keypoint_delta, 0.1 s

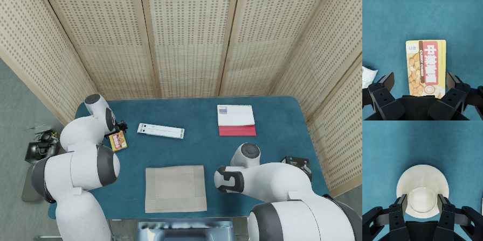R 241 1097 312, 0 100 0, -100 0 -1, 49. L -380 1100 545, 5 100 -4, -94 4 -34, 85. Camera 1170, -2 87 50, 100 2 0

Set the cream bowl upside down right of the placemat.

R500501500459499499539499500 L502508501487497506494502512
